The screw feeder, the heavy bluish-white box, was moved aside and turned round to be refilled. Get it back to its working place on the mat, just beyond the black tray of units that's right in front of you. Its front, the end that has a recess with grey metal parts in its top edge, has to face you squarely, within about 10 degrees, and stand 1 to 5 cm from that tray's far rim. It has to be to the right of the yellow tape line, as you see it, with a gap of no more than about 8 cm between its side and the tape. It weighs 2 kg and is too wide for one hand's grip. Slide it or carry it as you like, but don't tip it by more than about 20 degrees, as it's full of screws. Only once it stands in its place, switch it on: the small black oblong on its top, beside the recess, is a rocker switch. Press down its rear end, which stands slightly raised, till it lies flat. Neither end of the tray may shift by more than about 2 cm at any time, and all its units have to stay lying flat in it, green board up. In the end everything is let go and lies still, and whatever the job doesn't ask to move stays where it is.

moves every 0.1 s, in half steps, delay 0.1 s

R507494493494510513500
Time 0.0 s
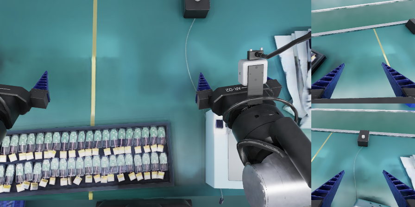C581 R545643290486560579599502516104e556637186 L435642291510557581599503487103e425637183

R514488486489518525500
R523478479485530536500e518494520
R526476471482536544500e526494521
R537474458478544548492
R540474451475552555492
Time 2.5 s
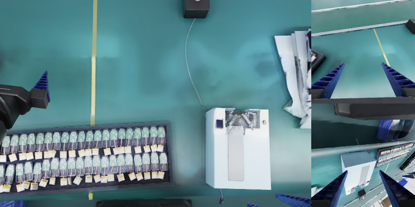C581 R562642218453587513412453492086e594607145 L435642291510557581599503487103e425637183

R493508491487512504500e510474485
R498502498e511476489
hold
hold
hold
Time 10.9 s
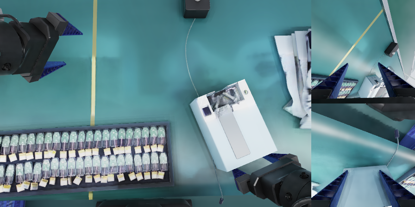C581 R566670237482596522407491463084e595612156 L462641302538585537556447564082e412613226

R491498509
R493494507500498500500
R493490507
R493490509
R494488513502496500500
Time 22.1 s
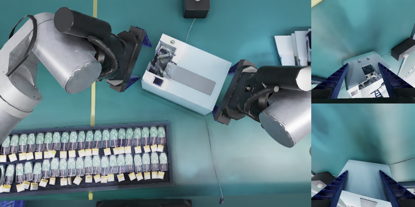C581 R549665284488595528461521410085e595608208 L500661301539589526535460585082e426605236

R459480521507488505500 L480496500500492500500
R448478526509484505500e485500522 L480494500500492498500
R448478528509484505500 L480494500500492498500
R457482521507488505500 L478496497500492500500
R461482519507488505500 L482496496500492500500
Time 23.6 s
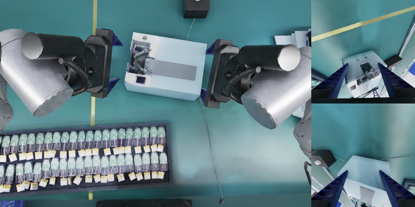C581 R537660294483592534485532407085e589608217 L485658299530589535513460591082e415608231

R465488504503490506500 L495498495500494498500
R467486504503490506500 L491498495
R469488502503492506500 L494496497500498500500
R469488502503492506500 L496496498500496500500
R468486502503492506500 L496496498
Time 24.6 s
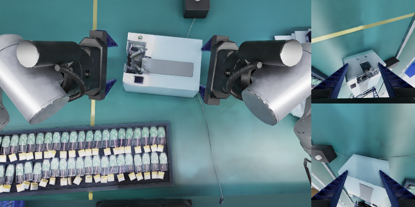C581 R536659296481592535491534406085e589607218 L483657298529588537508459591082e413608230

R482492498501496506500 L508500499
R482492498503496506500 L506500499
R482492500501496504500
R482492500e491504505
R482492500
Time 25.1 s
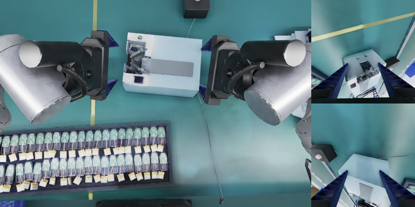C581 R536659296480591535491534406085e589607218 L484657298528589537508460591082e414608230

R482492500
R482494500
R482494500
R482494500
R499514506495498507500 L500516504484500500500
R517534512489496509500 L501532508470500500500
R517546512485498506500 L502536512466498502500
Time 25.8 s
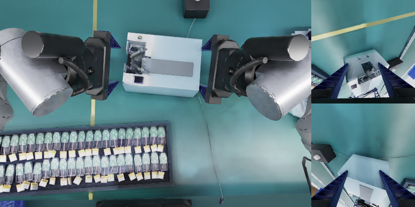C581 R536661296477592532492531405085e588607218 L485659298529591530509467594082e416607232

R506548513485502504500 L507538507465498504500
R491532507487500504500 L512524503475498503500
R494518503492500503500 L512514501486498502500
R494504501 L512504499494500501500
R492500499 L512500499
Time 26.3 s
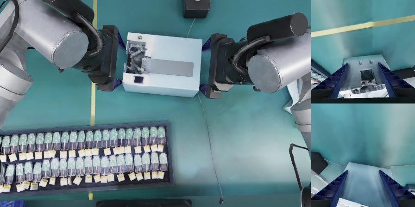C581 R537669298474594523492522403085e584607222 L487665299527596510509487599082e429602239

R490494501502498500500 L508496497500498500500
R488492502502496498500 L504496497500496500500
R483492506502494500500 L499494496498494500500
R475488509504492500500 L495494493498492500500
R466486512506488503500 L491494491500490498500
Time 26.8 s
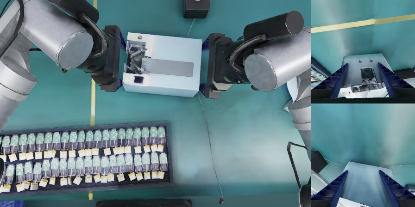C581 R536668299475594523494522403085e583607223 L488665298526596510505488599082e429602239

R460484513505484505500 L487494490500488498500
R454484514505480507500 L483496488500484500500
R448484512507480507500 L483496488500484500500
R448484512507480507500 L488498484500484500500
R450486510507478507500 L488498484500484500500
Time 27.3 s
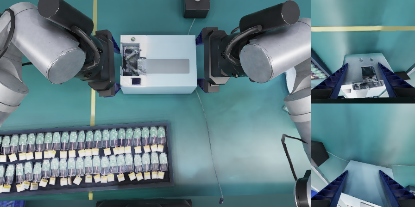C581 R533667302474594524506526404085e581606226 L485663296525596514492488599082e424604236

R449486508505480507500 L492498485500484500500
R449486506505480507500 L492496485500484500500
R449486506505478509500 L492496483500484498500
R449486506505478509500 L494496483500484498500
R449486504505480509500 L494496483500484498500
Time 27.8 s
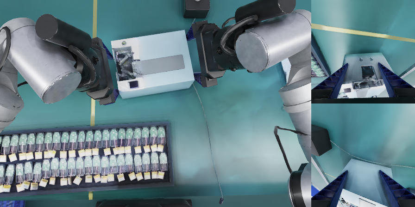C581 R529666305470592524521531407085e577604229 L482663292522596517477488597082e420608233

R451486504505478509500 L492494483500484500500
R453488502505478509500 L492494483500484500500
R451488502505480509500 L492496485500484498500
R452488500505480507500 L492498483500484498500
R450488498505478507500 L494498483500484500500
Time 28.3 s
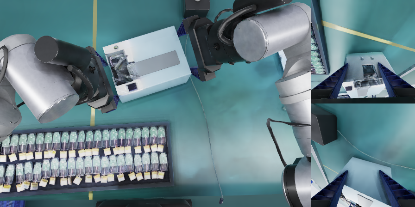C581 R524664308465591524534536413085e574603232 L480662288520596520463488592082e417610230

R452488498503478508500 L496496483500484500500
R450488496503480508500 L496496483500484500500e486496498
R450488494503480508500 L498496480500484500500e484494498
R450488494503478508500 L498496482500486500500
R452488494503478508500 L498496482500486498500
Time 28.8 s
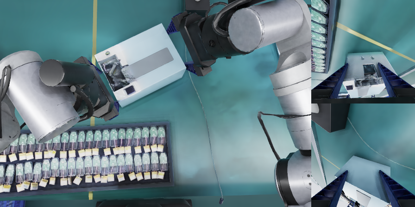C581 R519663309460589522546541421085e571601235 L479662283516596523449488585082e415611228

R451488492503478508500 L496496481500484498500
R453490490501480508500 L498496482500484500500e488492501
R457492489501482508500 L500496486500486500500e487486506
R459492487499484506500 L501496492502492500500
R463492487499486506500 L501496494502494500500
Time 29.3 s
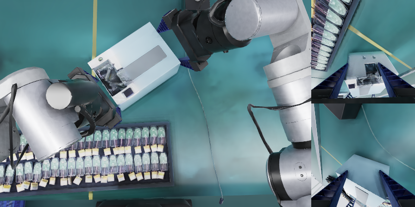C581 R514661310455587520555545430085e567599238 L478661279513596524438489578082e413611228

R465492488499488506500 L501496494500492500500
R467494488499488506500 L501496492500492500500e491484507
R469494488497490506500 L505498495e489478511
R465492488497490508500 L502496498502496500500
R466492486499488508500 L502496496500494498500
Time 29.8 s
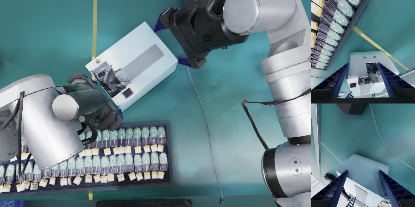C581 R513661311453586518559546434085e564597239 L478661277511596525433488574082e412609229

R469492486499490506500 L502496498
R475494489497494506500 L502498502e495490505
R477494489498494504500 L503498504e495490505
R479496489498496504500 L503496506
R479496489498496504500e492510497 L503496504
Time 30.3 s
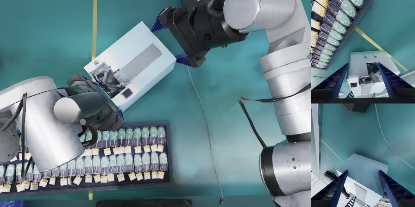C581 R512660311451586517560547435085e563597240 L478661276511596525432489573082e411608230

R479496489498496504500 L503496504
R479496489498496504500 L503496504
R479496489500496504500 L503496504
R479496489500496504500 L503496504
R479496489498496504500 L503496504
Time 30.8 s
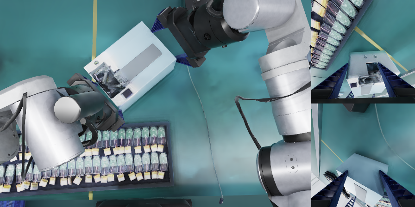C581 R512660311451586517560547435085e562597240 L478661277511596525432489573082e411608230

R479496489498496504500 L503496504
R479496489498494504500 L503496504
R479496489498494504500 L503496504
R479496489e500506498 L503496504
R479496489e500508496 L503496504
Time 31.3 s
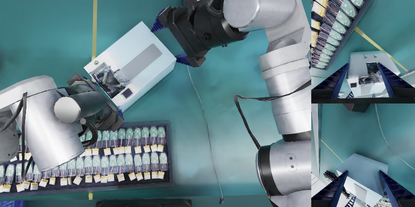C581 R512660311451586516560547435085e562597240 L478661277511596525432489573082e411607229

R479496489e502510496 L503496504
R498498504496502503500 L486496500504506500500
R518498516494510501500 L468496494506514503500
R540500505490532497500 L442496511511534507500
R556502491489552493500 L434494532515550510500
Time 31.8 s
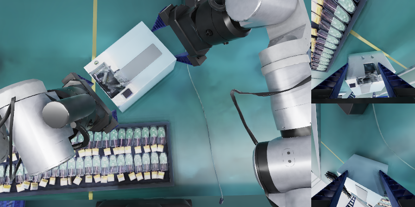C581 R514660312452586516556544429085e562596240 L474660277512595528440485579082e406606228

R553506466487554492505 L433494554517552510506
R538504454487552492505 L440496563517552508506
R525504445487554494506 L453498571519552506507
R518504440486554496500 L463500572520552504500
R502504434486554498505 L485498569520552502505
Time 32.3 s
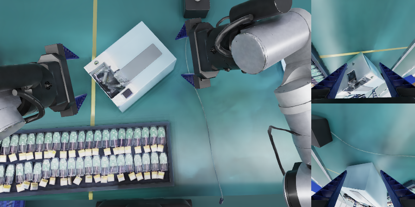C581 R524662302468592524513529405091e576607228 L462658292522591536489466593090e394598224

R492500435486554498500e503542460 L497494570520552500500
R473504438486552502505e484542470 L518498563521554497505
R457508442485554506500 L529506560519552494500e539518523
R448512451485554506505 L542510548517552492505e553522527
R439516458485554506500 L549508540516552488500
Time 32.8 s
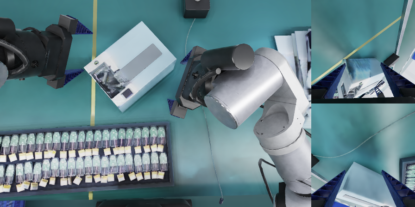C581 R520665287480595524462515409098e575616220 L467659307543583535536448578097e399598228

R441516474487548508500 L547508528514546488500
R446514483489542509500e461512507 L542510519511540489500
R461512493491534505500e474502511 L531508510507530493500
R468510498494524503500 L524504505505522493500
R484504500498512502500 L510500503502510496500
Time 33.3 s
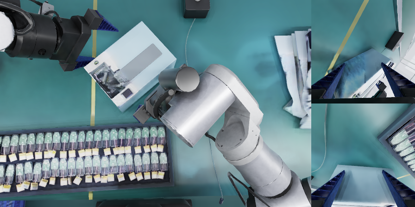C581 R507668282483596521429503430100e565621220 L479661312562575523557436552100e414600235

R496502500
L498498504
L498498502
hold
hold
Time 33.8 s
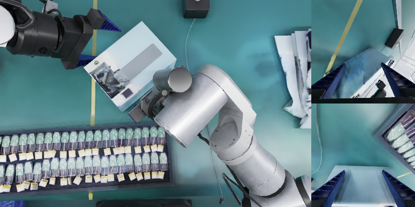C581 R506669282484596521426502432100e563621220 L480661312564574522558435550100e416600237

hold
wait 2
R500502500500502500500 L502504502
R500506502500506498500 L506508499
R496508503 L511508495
R492508503500504500500e507490511 L509508491498502500500
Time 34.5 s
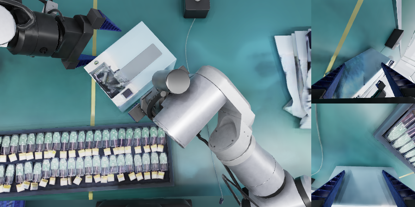C581 R506669282485596522425503434100e563621220 L480661312564574522557435550100e417600237

R494502503e512484516 L507506491
R500498504 L507504493
R498496504 L507500493
R498496504 L505502493
R500494504498496500500 L503500490500496500500
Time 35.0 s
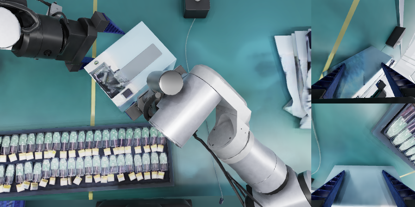C581 R505669283485596522424503435100e565619222 L482662310564574521557436551100e416601236

R500494504498492500500e514480516 L504498486500492500500
R509492505500484500500e526476515 L505498478500486500500
R518494504502478498500 L510498469500482500500
R521494507502474498500 L515498458498478500500
R519492510500472500500 L520498452498476498500
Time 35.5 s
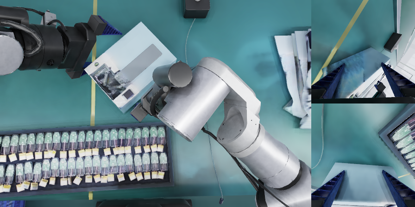C581 R506668283483597519434503425100e569615224 L480661308559574532549436559100e408603230

R516490516500472502500 L522500454498476498500
R512488520502470502500 L524502453496474498500
R507488523504468502500 L526500453497474496500
R503488525504468502500 L524500455497474496500
R495488524503468504500 L519500458497472496500e506540470
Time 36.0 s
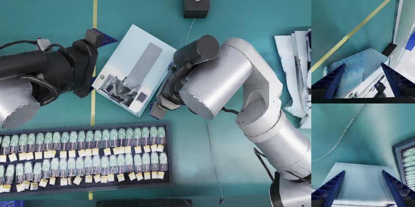C581 R512668285480597513458503409100e573611227 L480660302546575548531436570100e400607223

R491488525503466504500 L521500460497472496500e516546470
R487488527503466504500 L525498461497472494500
R483488524501468506500 L525492465497468492500e525542477
R478488517501480506500 L533496462497486494500
R473492509501484506500 L523494477499490494500
